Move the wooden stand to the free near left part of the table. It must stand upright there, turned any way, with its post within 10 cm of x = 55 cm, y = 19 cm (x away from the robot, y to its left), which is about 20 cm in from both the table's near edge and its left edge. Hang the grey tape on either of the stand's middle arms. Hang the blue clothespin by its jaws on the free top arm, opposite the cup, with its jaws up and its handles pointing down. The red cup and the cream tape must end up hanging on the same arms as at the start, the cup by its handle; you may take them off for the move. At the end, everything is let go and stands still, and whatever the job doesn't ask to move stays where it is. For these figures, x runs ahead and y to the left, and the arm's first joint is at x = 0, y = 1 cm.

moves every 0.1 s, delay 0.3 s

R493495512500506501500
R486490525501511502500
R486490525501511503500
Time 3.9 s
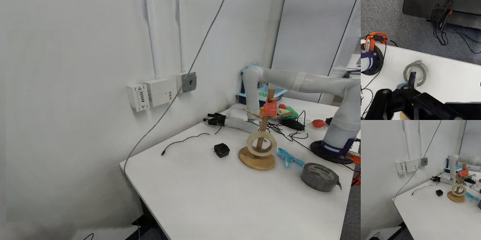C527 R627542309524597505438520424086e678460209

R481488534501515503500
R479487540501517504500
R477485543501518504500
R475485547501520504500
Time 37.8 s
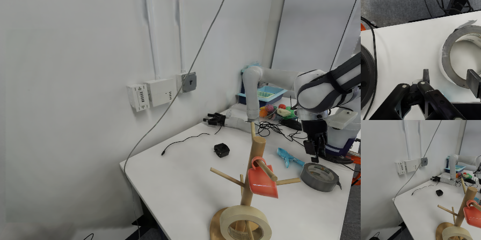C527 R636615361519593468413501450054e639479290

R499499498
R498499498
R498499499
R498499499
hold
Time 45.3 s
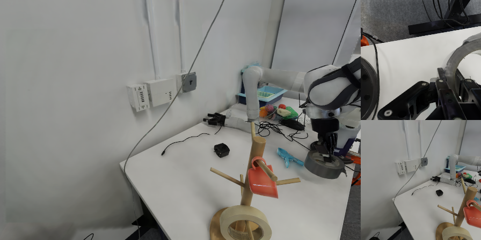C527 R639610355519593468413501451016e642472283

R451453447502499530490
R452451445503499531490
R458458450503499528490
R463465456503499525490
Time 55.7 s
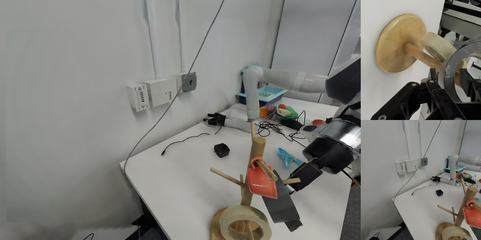C527 R555589306425562476457427447036e641458256

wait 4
R513492497
R526486494
R530486493
R540484494
R546483496500501497500
R550484498500501496500
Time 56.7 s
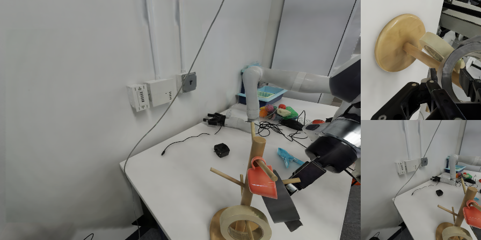C527 R558587306424561477457427447036e644457254

R548490509499504493506
R544497520498506490506
R540503528498507488506
R537510535498508487506
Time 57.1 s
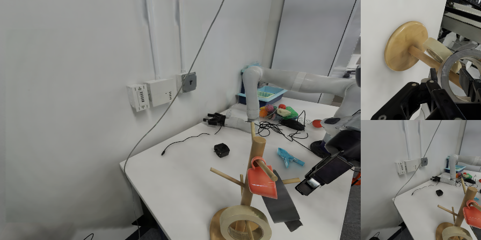C527 R570583306425563478456429445036e650455248

R535514540499509486505
R533515544499509485500
R532517547499509485500
R531519549498509485500
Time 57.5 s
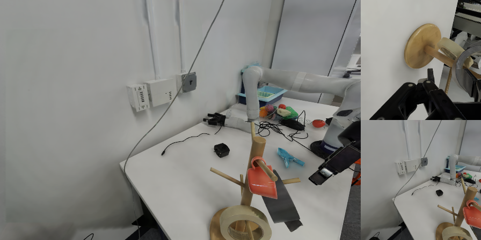C527 R579584312429568482447432449045e653454246

R530522550498509484500
R529524551498509484508
R528525552498510484508
R527526553498510485506
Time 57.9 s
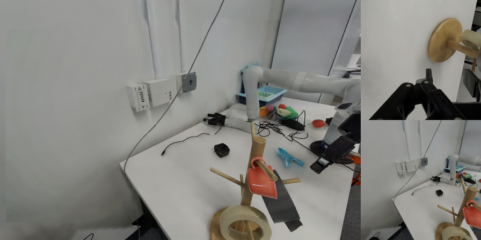C527 R589586324438577488435440454047e653455249

R526527554499510485500
R525527555499509485500
R524528555499509484500
R523528556499509484500
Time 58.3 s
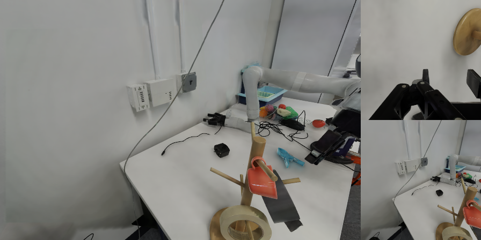C527 R596590334446584491425447459055e651456254

R522529556499510485500
R521530556499510485500
R520531556499510485500
R520531557499510485500
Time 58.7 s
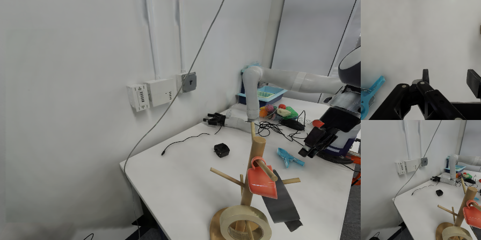C527 R603595347456590495416457465055e648459263

R518531557500510485500
R517531557500509485500
R516532557500509485500
R516532557500509484500
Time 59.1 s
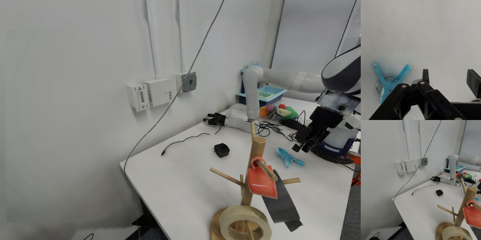C527 R610601361468595497409469474055e644465273

R517532557500509484500
R516531554500509485500
R515529549500508487500
R513526541499507488500
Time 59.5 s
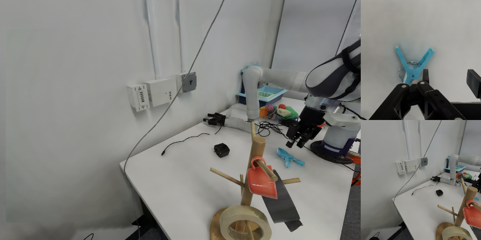C527 R614606373479598499404479480055e640471280

R511523535499506490500
R509520530499505491500
R508518526499505492500
R508516522499504492500
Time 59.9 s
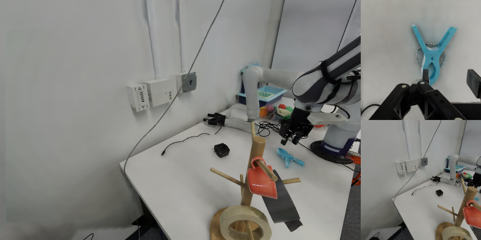C527 R619612385490599501401490487055e635479288

R507515519499503493500
R507514517499503493500
R506514515498503494500
R507514515498503494500
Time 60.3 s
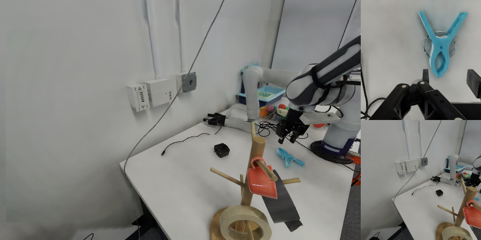C527 R620614390493600501401494490055e633483291

R506513514499503494500
R506512512499503495500
R505511508499502495500
R504510506499502496500
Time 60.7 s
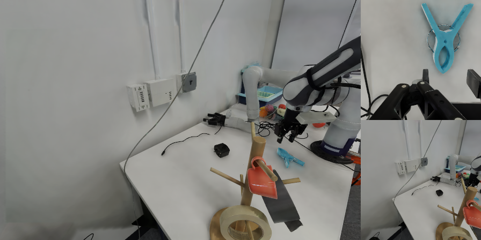C527 R621615393496600501400496492055e631485293

R504510505499501496500
R504509505499501496500
R503509504499501497500
R502507504
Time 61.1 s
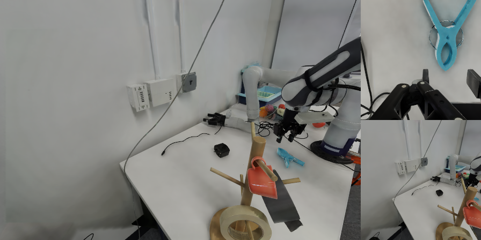C527 R621616394497600501400497492055e631487294

R501504502
hold
hold
R500497499
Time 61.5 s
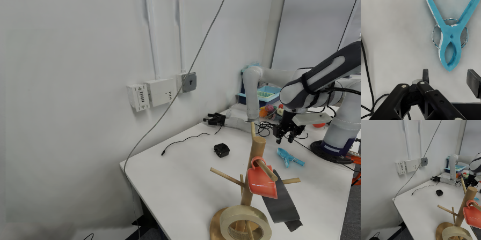C527 R622618395500600500400500493055e630489295

R500497499
R500498498
R500498498
R500498498
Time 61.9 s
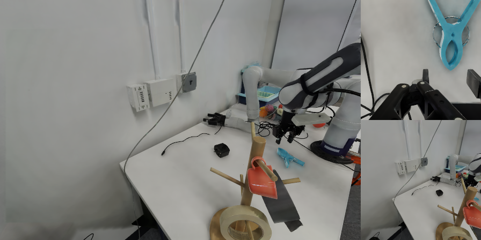C527 R622618396500600500400500494055e630490296

R500498498
R500498498
R500498498
R500498498
R500498498
R500499498
R500499498
R500500498
R500500498
R500501498
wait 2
R495507493
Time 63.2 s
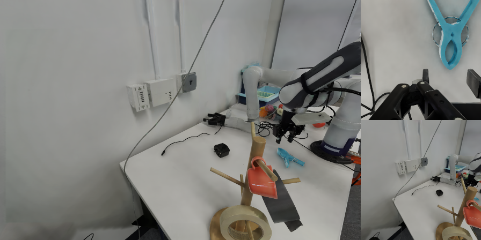C527 R622618396500600500400500494055e630489295

R491513488
R491513488
R492517492
R494518496
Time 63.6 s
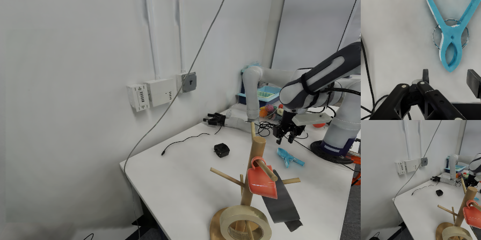C527 R622619394500600499400500494055e630489295

R496518499
R497515502503502500500
R498516505503502500500
R498516507503502500500
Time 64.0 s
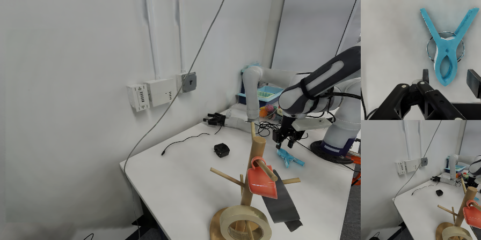C527 R620622390500600498400500492055e629489295

R498518508
R498519509
R498520509
R498519509
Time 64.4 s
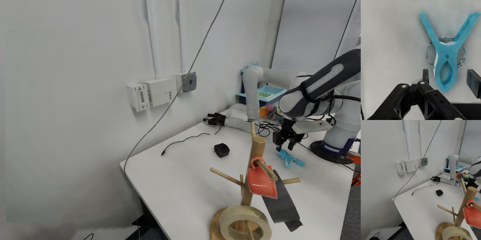C527 R620624389500600498400500492055e629489295

R498516510
R497513510
R497510511
R497509511502502501500
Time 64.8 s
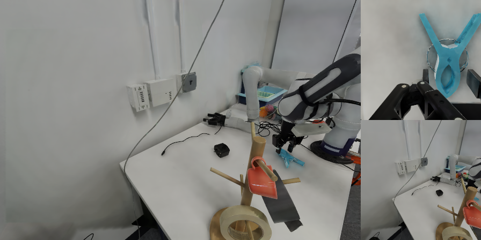C527 R620627388501600498400501492055e629491296

R497509511502502501500
R497509511502502501500
R498508511
R498507509
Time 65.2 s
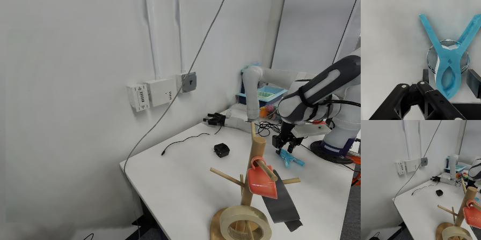C527 R620628388501600498400501492055e628491296

R499505506
R499502504
hold
R500498500
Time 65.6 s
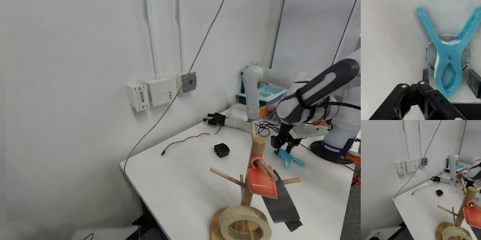C527 R620630391500600500400500494055e628493297

R500497499
R500498498
R500498497
R500498497
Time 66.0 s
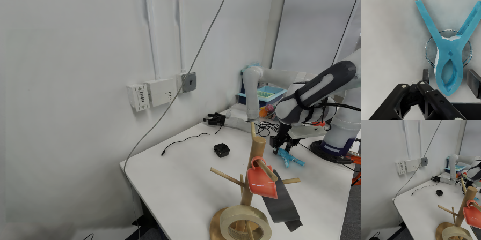C527 R619631392500600500400500494055e628494298

R500498497
R501498497
R501498497
R501498497
R501498497
R501498497
R501498497
R501498497
R501499497
R501499497
R500499498
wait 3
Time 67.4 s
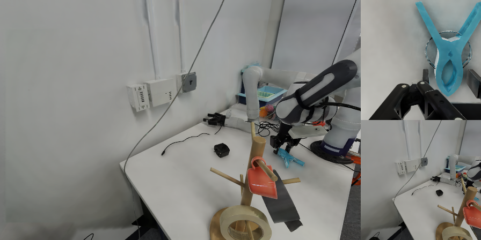C527 R620630391500600500400500494055e628494298

hold
R500501500500499500460
R500501500500499500460
R500501500500499500460
R501500501500500500460
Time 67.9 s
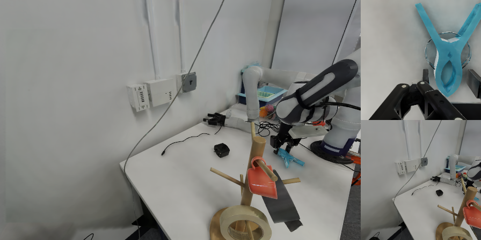C527 R619630391500600500400500494052e628494297

R501500501500500500466
R501501501500500500466
R501501501500500500466
hold
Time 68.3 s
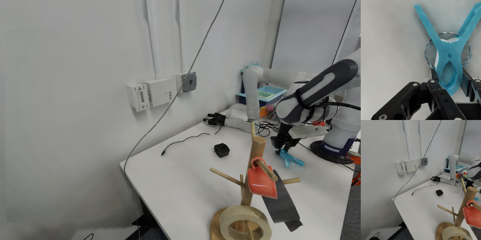C527 R619630391500600500400500494034e628494297

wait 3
R500486500
R500471500
R500456500
R501446500
R502457498
R502473495
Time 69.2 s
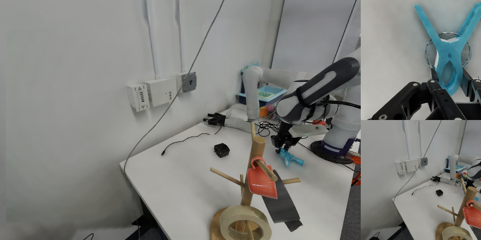C527 R619626392499600500400499494034e629491296

R502489494
R502498494
R502501495500501497490
R501500497
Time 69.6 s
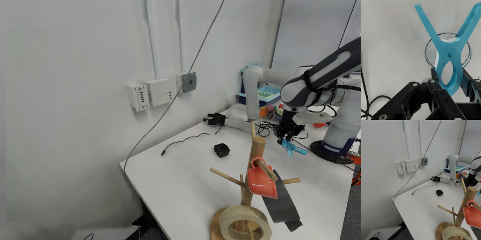C527 R619615392498600500400498493034e631486293

hold
R499498500
hold
hold
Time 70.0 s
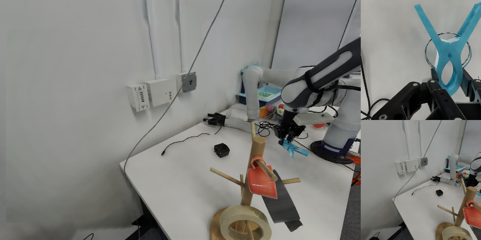C527 R620616391500600499400500493034e630486293

hold
hold
hold
hold
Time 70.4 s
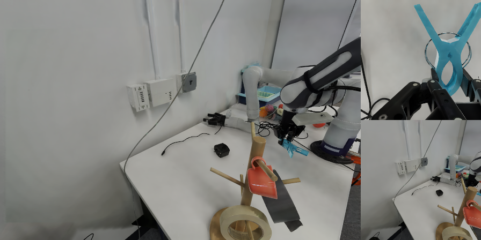C527 R619615391501600500400501494034e630485292

hold
R494493497501495504490
R489486493501490508490
R482478489502483513490
R477471486502479517490
R476467484502477519490
R476465483502476520490
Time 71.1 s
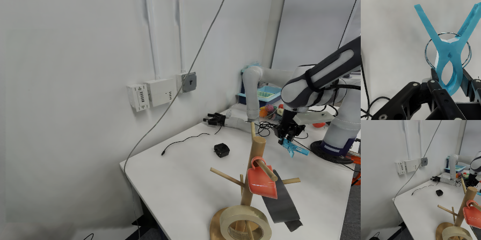C527 R618614390499600500401499489034e631484291

R476466481502476520490
R475466480502476520490
R474467480502476520490
R474466480502475520490
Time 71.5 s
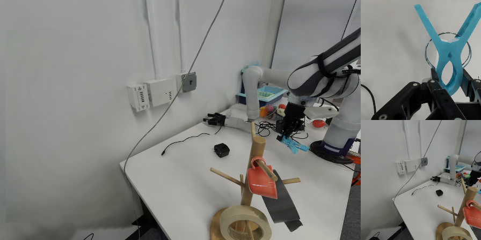C527 R611605386483599500406484469034e637477288

R474466481501475520490
R474466481502475520490
R474466483502475520490
R474466484502476521490
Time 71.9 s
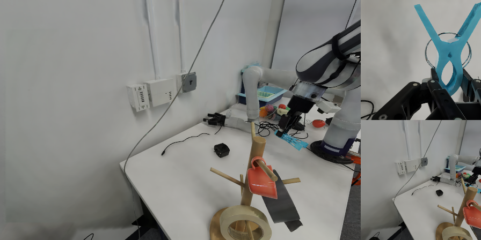C527 R604596381467594496420470448034e643472284

R473466485502476521490
R473465488503476521490
R472465490503476521490
R471464491503476522490
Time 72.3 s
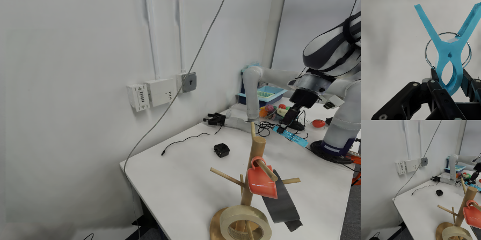C527 R597587374454588487440458431034e646469281

R470465491503476522490
R470466491503476522490
R470468491503476522490
R469469492503476523490
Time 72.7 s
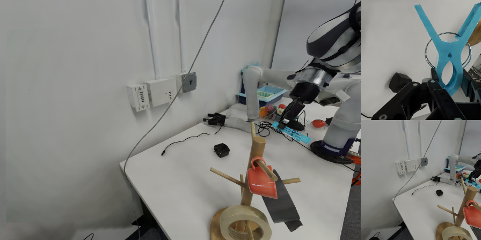C527 R589577367443578474469451419034e649469281

R468472493502476523490
R468474494502477523490
R468475494502477524490
R467476494502477524490
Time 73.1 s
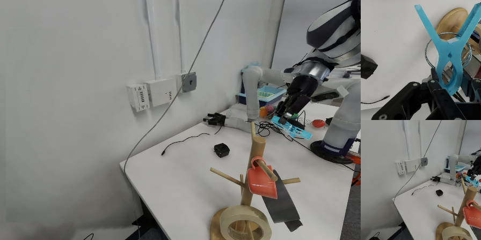C527 R582567360439569461497449414034e649469282

R467476493502477524490
R467476493502477524490
R466477492501476525490
R466477492501476525490
